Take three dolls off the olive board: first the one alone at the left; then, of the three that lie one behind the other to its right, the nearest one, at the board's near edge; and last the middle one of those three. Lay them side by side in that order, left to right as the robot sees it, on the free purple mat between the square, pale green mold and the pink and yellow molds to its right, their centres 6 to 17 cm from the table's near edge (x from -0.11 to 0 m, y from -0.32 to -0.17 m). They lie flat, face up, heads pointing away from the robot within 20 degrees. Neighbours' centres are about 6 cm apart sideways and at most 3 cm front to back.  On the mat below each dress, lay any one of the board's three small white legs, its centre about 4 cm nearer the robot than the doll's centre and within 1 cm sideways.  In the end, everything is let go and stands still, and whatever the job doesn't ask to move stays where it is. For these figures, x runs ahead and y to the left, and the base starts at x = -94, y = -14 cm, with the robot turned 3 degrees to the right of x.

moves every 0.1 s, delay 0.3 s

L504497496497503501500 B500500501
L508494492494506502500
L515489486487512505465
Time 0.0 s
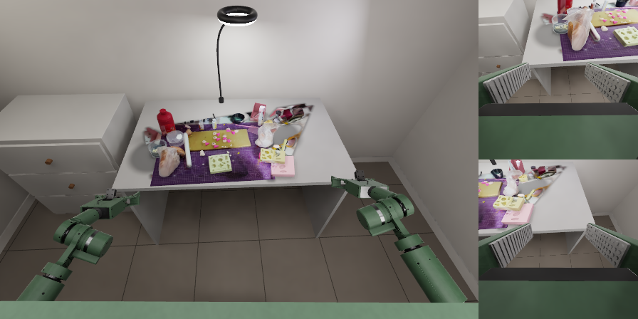C547 R606683394502566575600498499086e612638254 L389693380497565576600504501087e387641238 E500548

L520486481480518508465
L519482484479520508472
L518482485478521508492
L518483484477521509507
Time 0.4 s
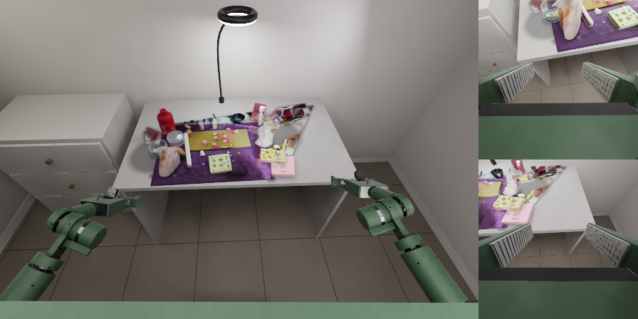C547 R606683394502566575600498499086e612638254 L394692373502577563599508486070e379638246 E500548

L518482486478521509505
L520481484478521508500
L520481483479519507500
L516486488486513505500
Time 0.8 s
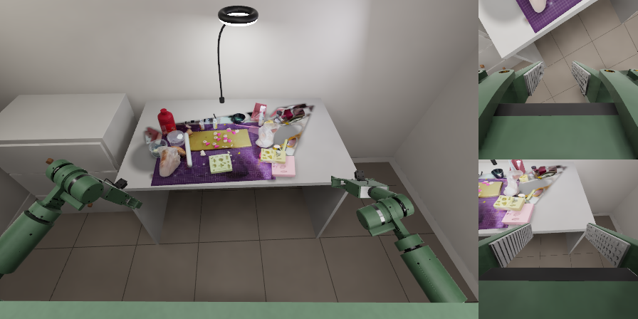C547 R606683394502566575600498499086e612638254 L402686364506595529587509452049e372628273 E500548

L511489494493508503500
L505495496497504501500
L502498500
hold
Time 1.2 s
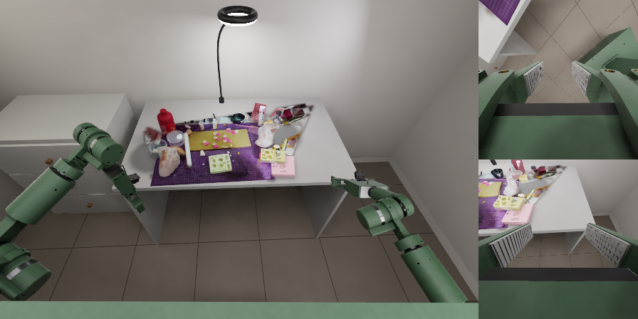C547 R606683394502566575600498499086e612638254 L409680357501600502573501432050e377617292 E500548

hold
hold
B505498500
B510497500
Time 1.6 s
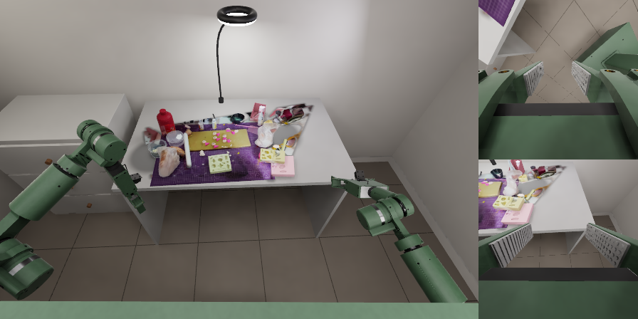C547 R606683394502566575600498499086e612638254 L410679357501600501571500430050e379616294 E500548

B514495500
B517494500
B518493501
B518493500
B519493500
B519493500
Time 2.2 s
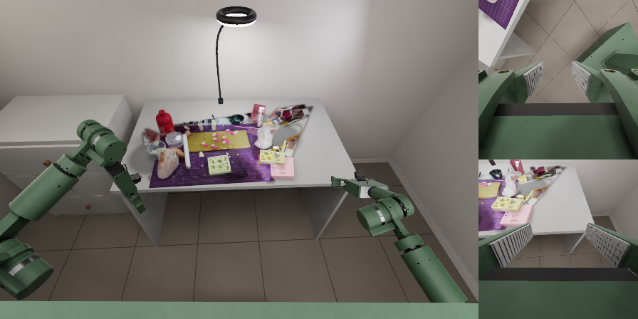C548 R608684391503566575600498498086e613638251 L412680355501600501571500430050e380616292 E500548

B519493500
B519493500
B518493500
B518493500
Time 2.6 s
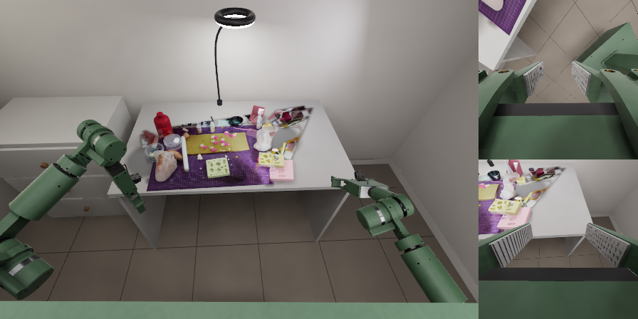C547 R608683392503566575600498498086e612637252 L412679357501600501571500429050e379615294 E500548

B518493500
B518493500
B519493500
B519493500
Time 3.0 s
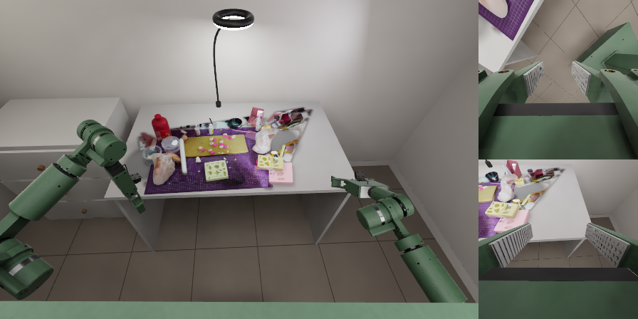C548 R613684394502566575600498499086e618638254 L417680357501600501571500430050e385616293 E500548

B519493500
B518493500
B518493500
B518493500
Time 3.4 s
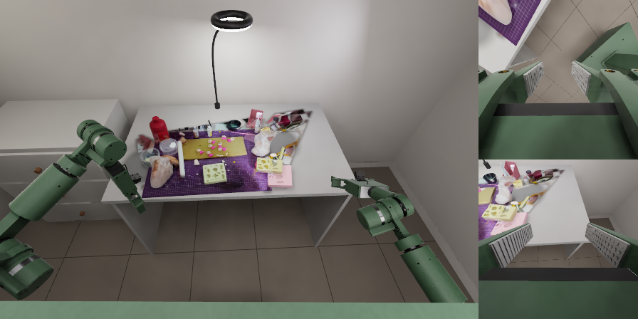C549 R609685390503566575600498498086e614639250 L413681354501600501571500430050e381617290 E500548

B518493500
B519493500
B519493500
B519493500
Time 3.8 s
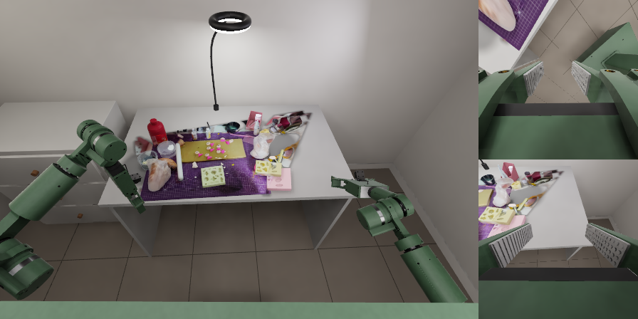C548 R609684395502566575600498499086e615639255 L413680357501600501572500430050e382617294 E500548

B518493500
B518493500
B518493500
B518493500
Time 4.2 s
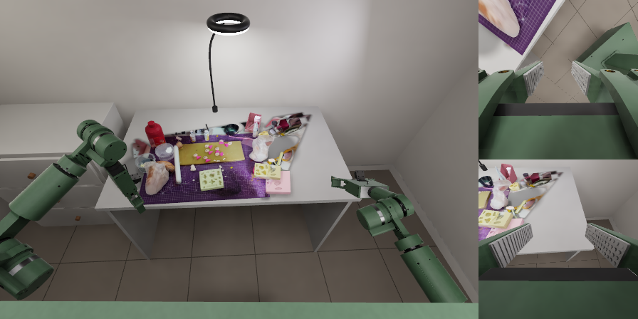C549 R607685389502566575600498498086e612640250 L411681353501600501571500430050e379618289 E500548

B519493500
B519493500
B519493500
B518493500
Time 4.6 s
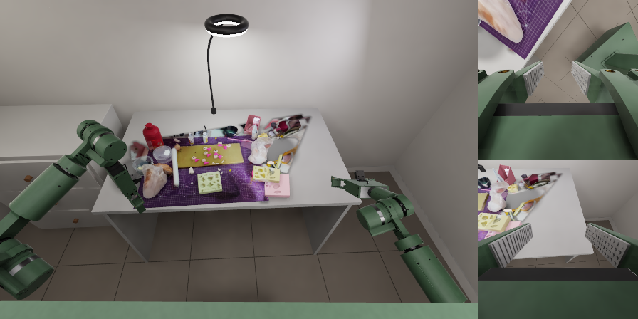C549 R607689392502566575600498499086e613644252 L411686354501600501572500430050e379622290 E500548

B518493500
B518493500
B518493500
B519493500
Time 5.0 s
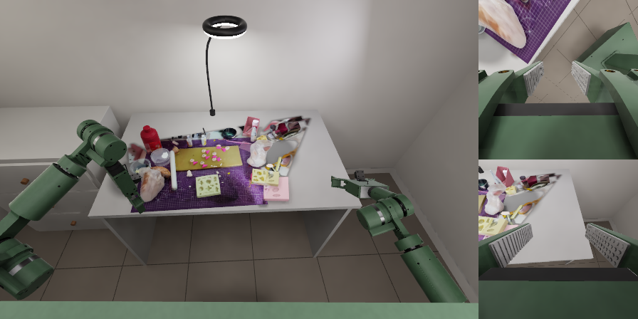C548 R605685396501566575600498500086e612640257 L409681357501600501572500431050e378618293 E500548

B519493500
B519493500
B519493500
B518493500
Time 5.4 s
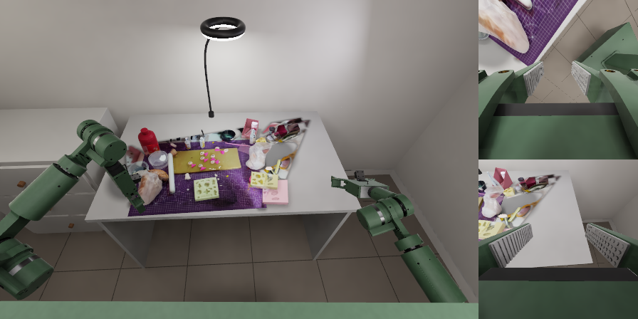C548 R608684389502566575600498499086e615639249 L412680350501600501572500431050e381617286 E500548

B518493500
B518493500
B518493500
B518493500
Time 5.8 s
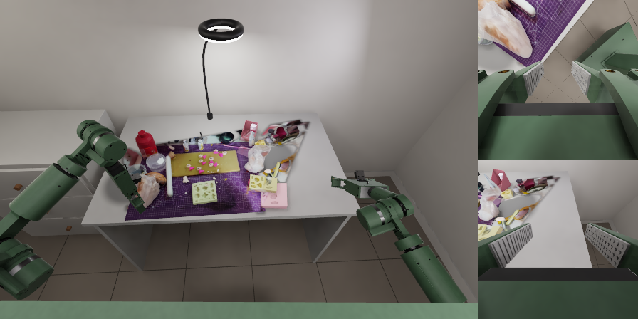C548 R607684391503566575600498497086e610639251 L411680357501600501570500429050e378617294 E500548

B519493500
B519493500
B519493500
B519493500
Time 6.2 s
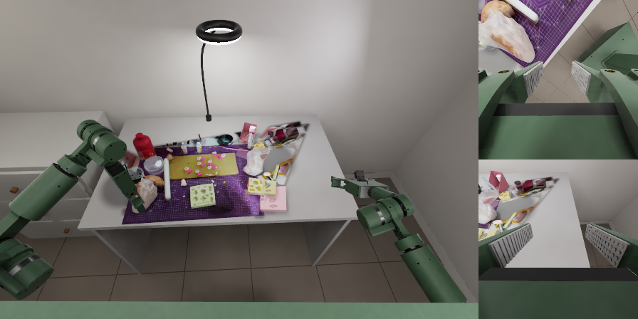C548 R605683391502566575600498499086e611638251 L410679353501600501571500430050e378616290 E500548

B518493500
B518493500
B518493500
B518493500
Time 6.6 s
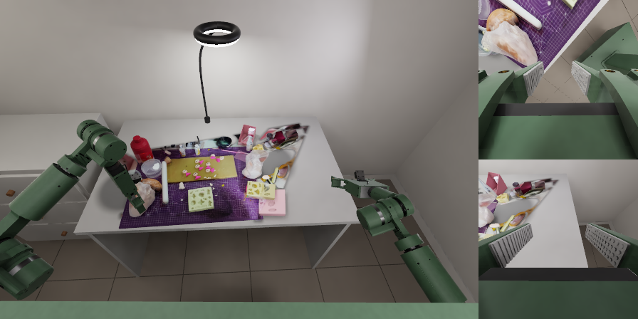C548 R609684389503566575600498498086e614638249 L413680354501600501571500429050e381616290 E500548

B519493500
B519493500
B519493500
B519493500
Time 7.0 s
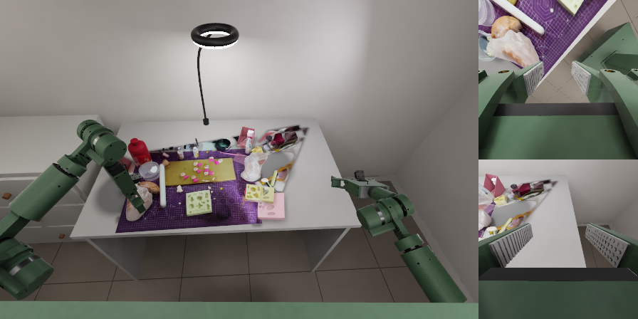C548 R603687395502566575600498499086e609642256 L407683358501600501572500430050e376620294 E500548

B518493500
B518493500
B518493500
B518493500
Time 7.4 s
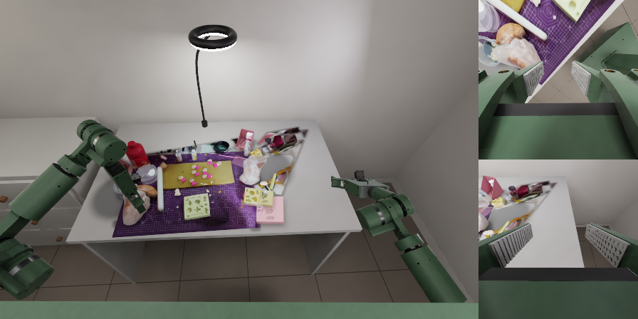C548 R608686392502566575600498499086e614640253 L413682355501600501572500430050e381618291 E500548

B519493500
B519493500
B519493500
B518493500
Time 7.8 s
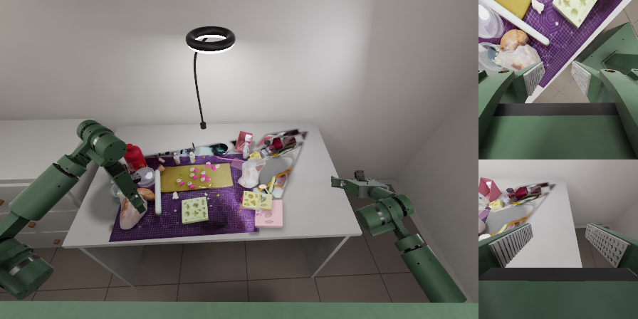C548 R608685396502566575600498498086e614640256 L413681359501600501571500430050e381618296 E500548

B518493500
B518493500
B518493500
B519493500
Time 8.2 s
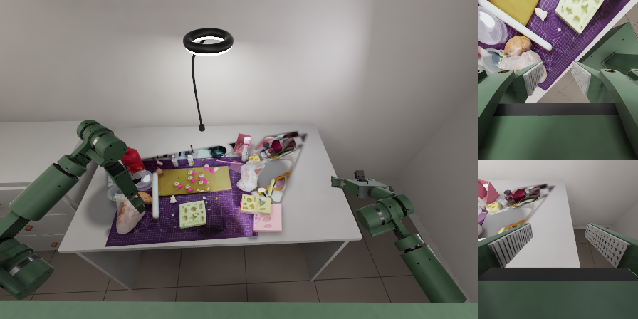C548 R610686387504566575600498496086e612640248 L413682355501600501570500428050e380618292 E500548

B519493500
B519493500
B519493500
B518493500
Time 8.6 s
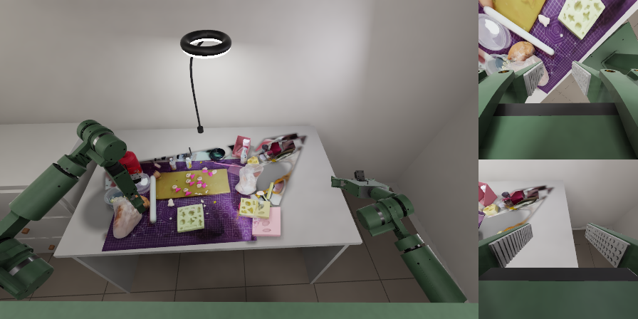C548 R606687389503566575600498498086e611641249 L410683353501600501571500430050e378620290 E500548

B518493500
B518493500
B518493500
B519493500
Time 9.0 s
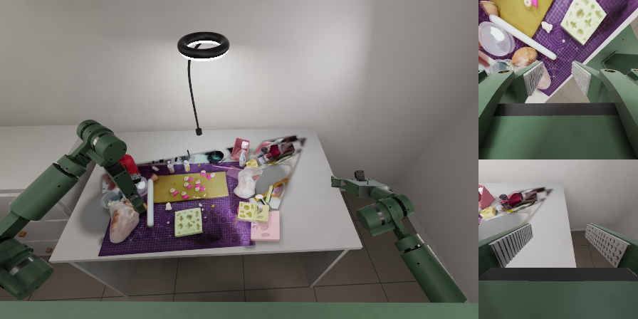C548 R605684391503566575600498498086e610639251 L409680355501600501571500429050e377617292 E500548

B519493500
B519493500
B518493500
B518493500
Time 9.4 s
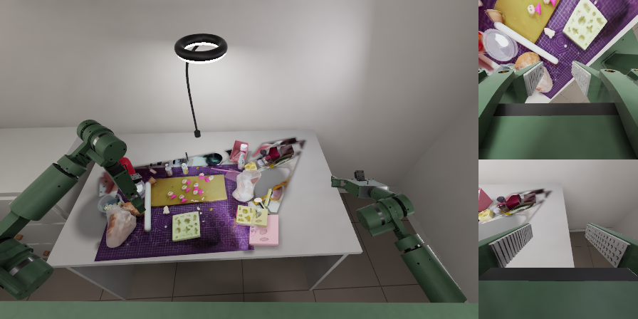C548 R609684392502566575600498499086e615639253 L413680355501600501572500430050e381617291 E500548

B518493500
B518493500
B519493500
B519493500
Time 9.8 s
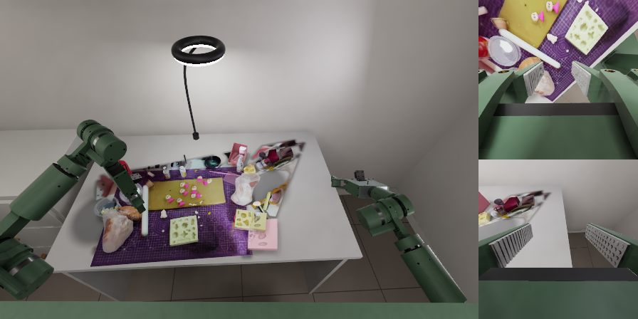C549 R609686390503566575600498498086e614641250 L413682354501600501571500430050e381619291 E500548

B519493500
B518493500
B518493500
B518493500
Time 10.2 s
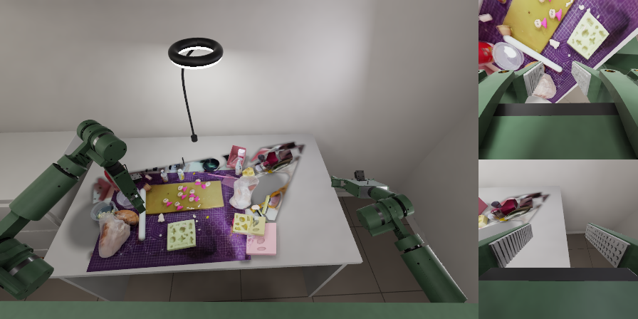C548 R605684393503566575600498498086e609639253 L409680358501600501571500429050e377617295 E500548

B518493500
B519493500
B519493500
B519493500
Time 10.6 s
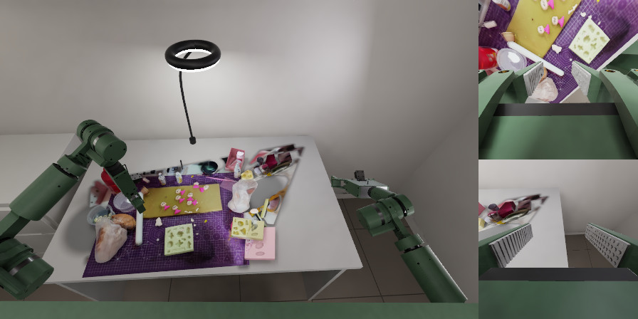C548 R607685392502566575600498498086e612640252 L411681355501600501571500430050e379618291 E500548

B519493500
B518493500
B518493500
B518493500
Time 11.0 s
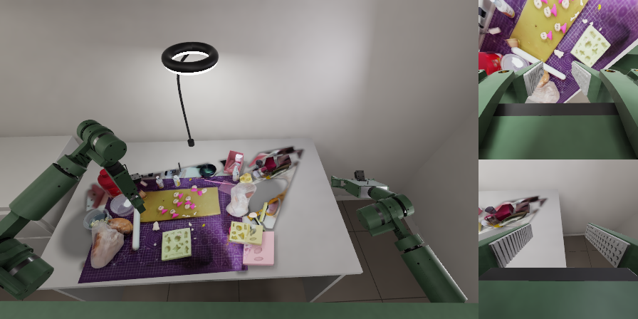C548 R609685391502566575600498499086e614639251 L413681354501600501571500430050e381617290 E500548

B518493501
B518493500
B519493500
B519493500
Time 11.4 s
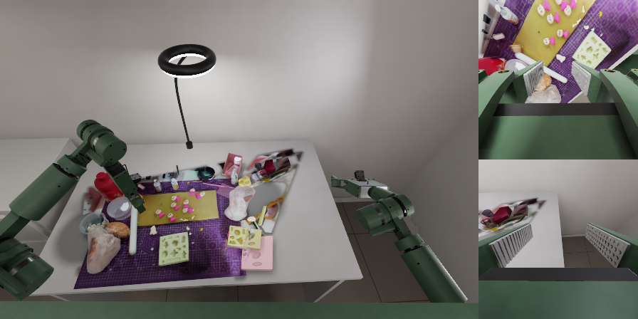C549 R606691391503566575600498498086e610645252 L410687356501600501571500430050e378623292 E500548

B519493500
B518493500
B518493500
B518493500
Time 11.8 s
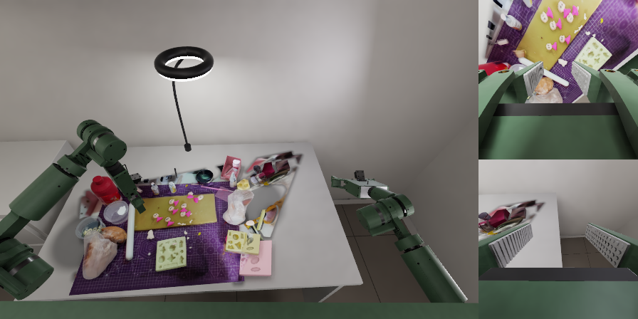C548 R605684394503566575600498498086e610638254 L409680358501600501571500430050e377617295 E500548

B518493500
B519493500
B519493500
B514494500
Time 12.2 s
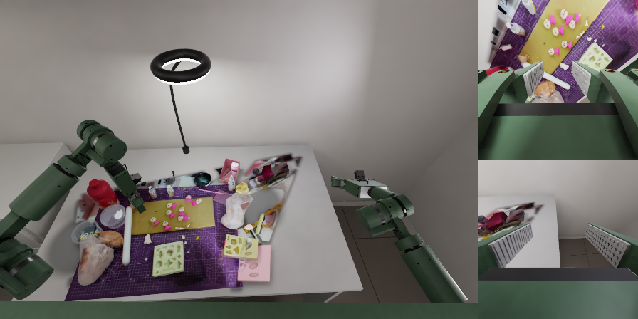C548 R606683392503566575600498498086e610638253 L410680356501600501571500430050e378616293 E500548

B509496500
B505498500
hold
hold
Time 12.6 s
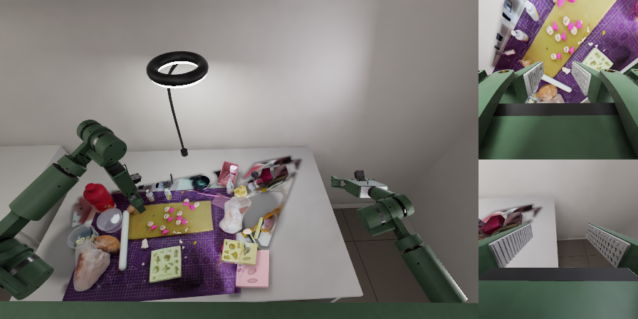C548 R606686390503566575600498498086e610640250 L410682355501600501571500429050e378618292 E500548

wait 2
L500506500
L500512501
L499525501499499501500
L499535501499498501500
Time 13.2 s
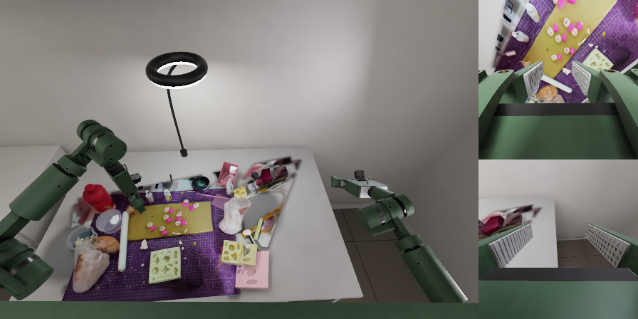C548 R606686390503566575600498498086e610640250 L410682355501600501571500429050e378619292 E500548

L499545500500497500500
L498554500500496500500
L498548499
L499539500499498500500
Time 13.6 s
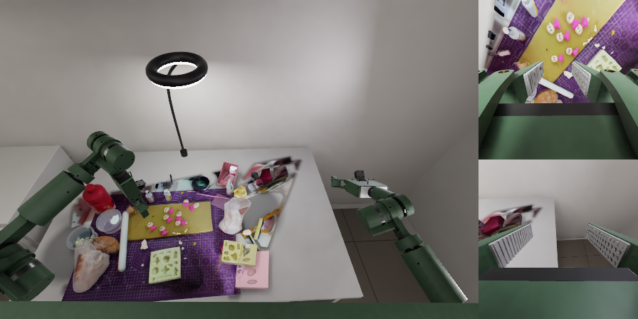C548 R606686390503566575600498498086e610640250 L410695356500600501572500431050e379621290 E500548

L499527500
L499516499
L500508499
L500502500
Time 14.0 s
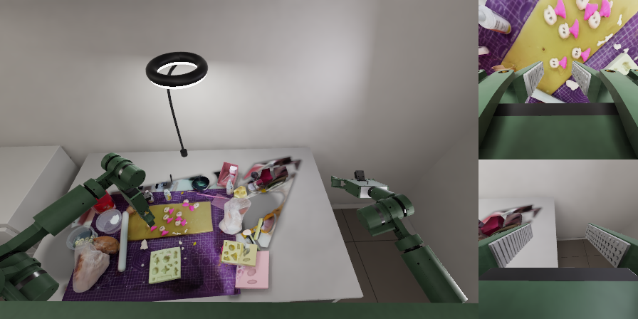C548 R606686390503566575600498498086e610640250 L409713357500600500575500434050e381624287 E500548

hold
hold
hold
hold
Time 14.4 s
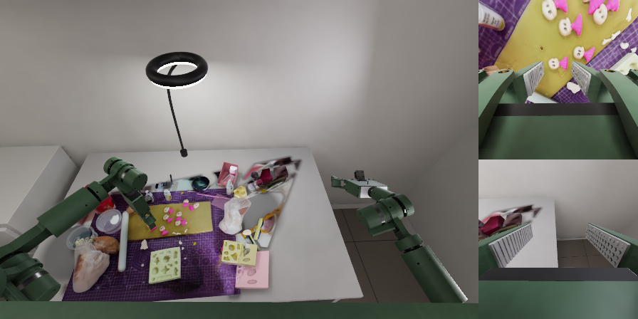C548 R606686390503566575600498498086e610640250 L409717356500600500575500434050e382624287 E500548

L500505500
L501511500
L501514499500499500500
L500516499
L500513499
L500508500
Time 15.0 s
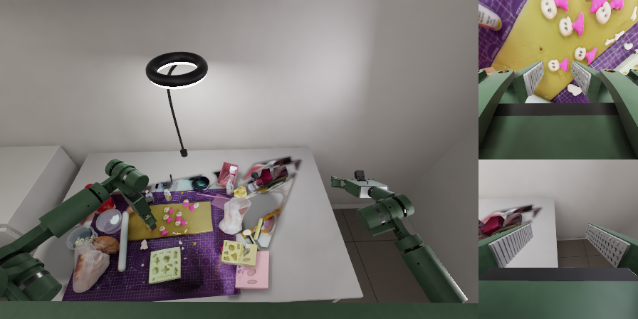C548 R606686390503566575600498498086e610640250 L409719357500600500575500434050e383624287 E500548

L500504500500499500486
L500501500500499500486
L500500500500500500489
L500500500
